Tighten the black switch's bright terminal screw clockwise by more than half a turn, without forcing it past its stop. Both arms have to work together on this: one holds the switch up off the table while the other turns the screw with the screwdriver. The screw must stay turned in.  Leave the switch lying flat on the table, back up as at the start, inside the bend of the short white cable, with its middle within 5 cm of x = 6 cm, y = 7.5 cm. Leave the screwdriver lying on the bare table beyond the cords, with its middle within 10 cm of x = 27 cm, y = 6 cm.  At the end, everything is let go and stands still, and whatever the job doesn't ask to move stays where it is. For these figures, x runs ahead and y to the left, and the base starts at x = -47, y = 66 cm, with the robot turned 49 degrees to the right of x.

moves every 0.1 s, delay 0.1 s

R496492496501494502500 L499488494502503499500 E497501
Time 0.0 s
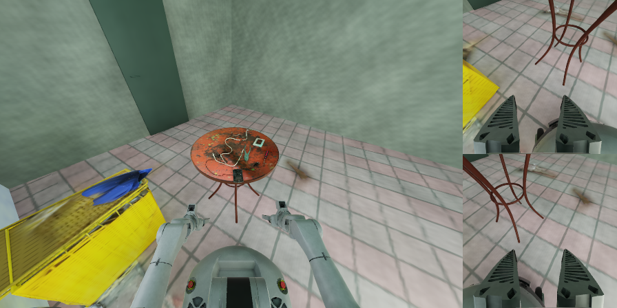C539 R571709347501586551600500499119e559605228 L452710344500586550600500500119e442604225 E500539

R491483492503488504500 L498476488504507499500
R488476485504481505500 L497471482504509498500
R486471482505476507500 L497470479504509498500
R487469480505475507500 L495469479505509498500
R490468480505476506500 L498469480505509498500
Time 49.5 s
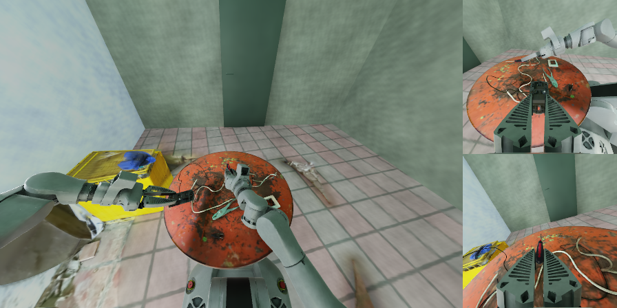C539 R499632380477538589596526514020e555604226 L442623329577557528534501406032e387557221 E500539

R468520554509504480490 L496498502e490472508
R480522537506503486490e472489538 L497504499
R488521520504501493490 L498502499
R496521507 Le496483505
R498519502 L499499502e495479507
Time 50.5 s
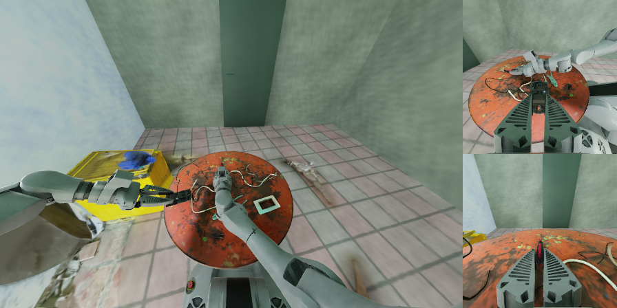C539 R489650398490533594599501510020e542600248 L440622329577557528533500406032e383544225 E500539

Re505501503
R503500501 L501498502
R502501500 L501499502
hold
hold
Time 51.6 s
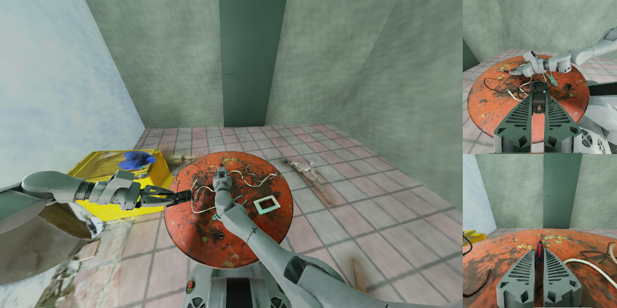C539 R489650398490532594599500511027e543600248 L440623329578557528533500406032e382541227 E500539

hold
hold
hold
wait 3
R500492496
R501485492
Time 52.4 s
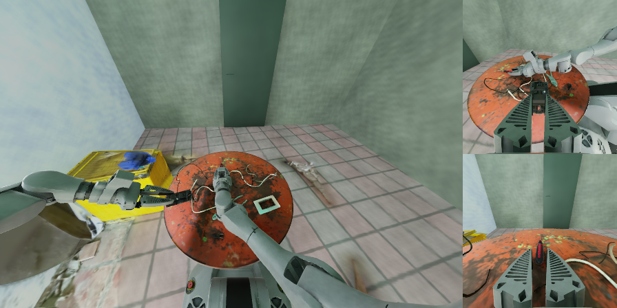C539 R489649398490532594599500511037e544601247 L440623329578557528533500406032e382541227 E500539

R504477485
R507472481
R522474476498499500500 L510504504e499492508
R537478472497498500500 L520509508e499493514
R546485471497498500500 L531516509
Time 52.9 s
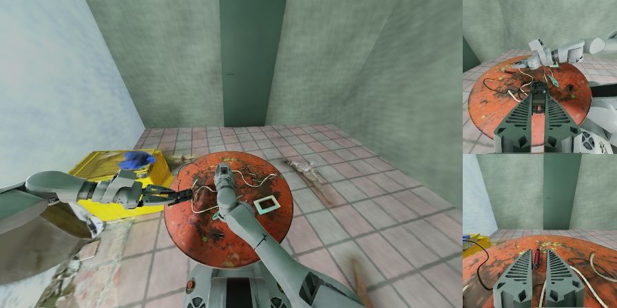C539 R494636390489533594599501511037e550603239 L442624330577557528534500406032e382540229 E500539

R546488470497497499500 L537516514
R546489470496497499500 L538514518
R546489470496497499500 L538513519e503517519
R545489470497497499500 L536515520e504529514
R545488470497497499500 L534514526503500500490
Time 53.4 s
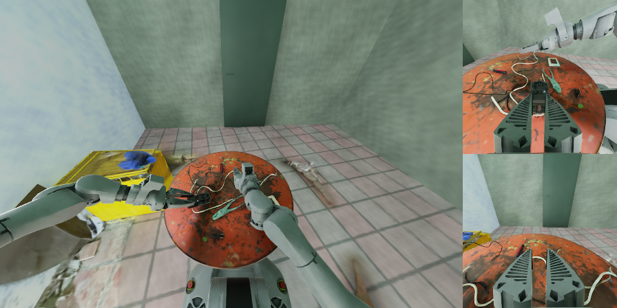C539 R518627377486537592599501515037e568605225 L461636334578558526533497406032e383543239 E500539

R537491474497497499500 L520513521504500501490
R528493478497497500500 L507512515504500501490e506526503
R514498487 L501515507e506525499
R503501494 L502515502
R499502497e496500496 L501511501
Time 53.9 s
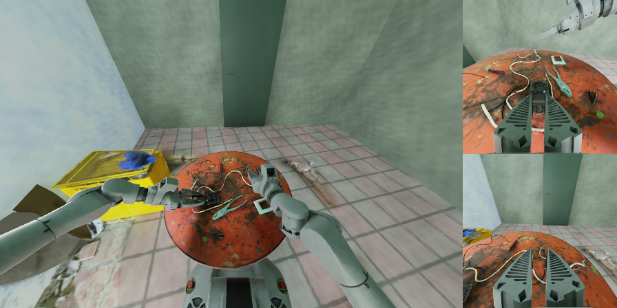C539 R533623368483540590598501519037e579602216 L468645340577557528534500406032e385555243 E500539

R499501498e496500497 L501509500
L500507500
L500505500
L501502499
L501502498
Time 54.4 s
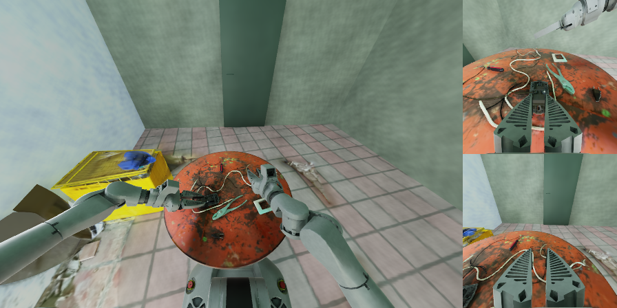C539 R533623368482541590598501519037e579602216 L468649341577557529534501406032e386558243 E500539

L500502498
L500501498
L500501498
L500502498
L500502498
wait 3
L500501499499501500520
L500501500499500500520
L499501501500500500519
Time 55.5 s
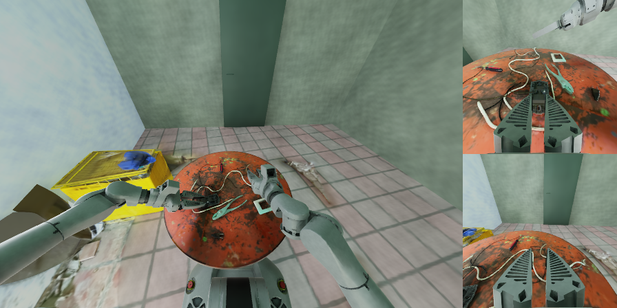C539 R533623368482541590598501519037e578602216 L468649340578557527533501406040e386558243 E500539

L500499502500500500505
L500498502
hold
hold
hold
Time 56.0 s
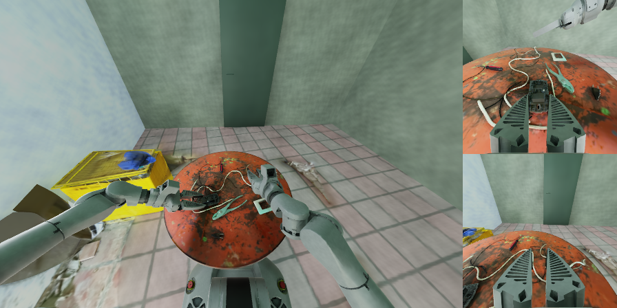C539 R533623368482541590598501519037e578602216 L468649341577557527533500406051e386558244 E500539

hold
L500494498
L498489498
L494480497
L491473495
L488473491
L485476488e496489481
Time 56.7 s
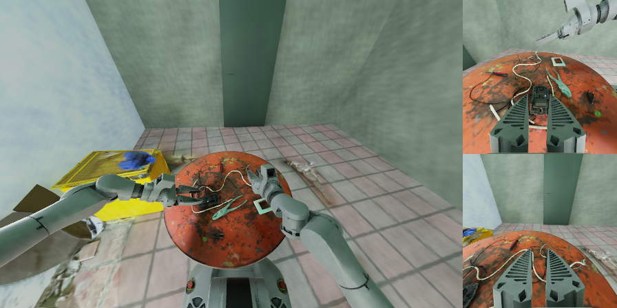C539 R533623368482541590598501519037e578602216 L464637341577557528533502406051e384551240 E500539

L483479486e498495478
L482480487
L484482488
L486482489
L493491492
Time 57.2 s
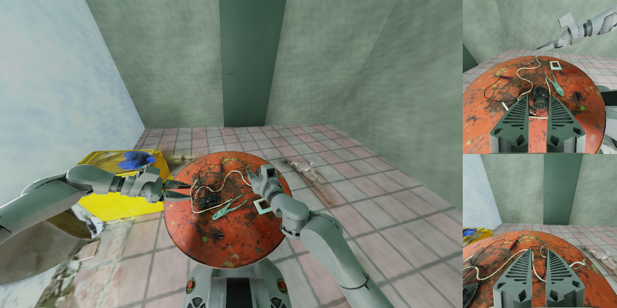C539 R533623368482541590598501519037e578602216 L456625337577557528533502405051e383547234 E500539

L499500495
L501500498
hold
hold
hold
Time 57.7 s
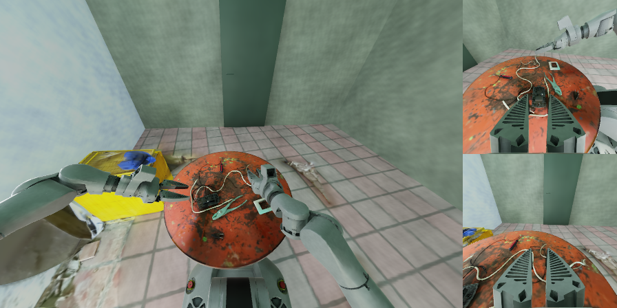C539 R533623368482541590598501519037e578602216 L455624336577558527533500405051e383546232 E500539

hold
hold
hold
hold
hold
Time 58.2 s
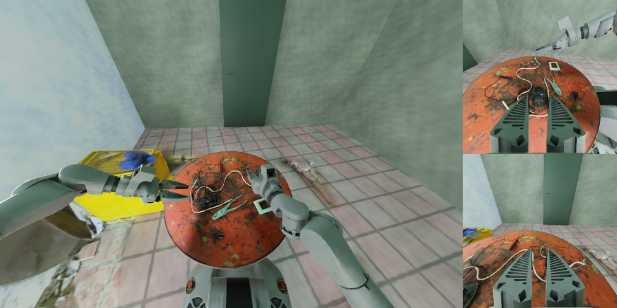C539 R533623368482541590598501519037e578602216 L455624336577557527533500406051e383546232 E500539

hold
hold
hold
hold
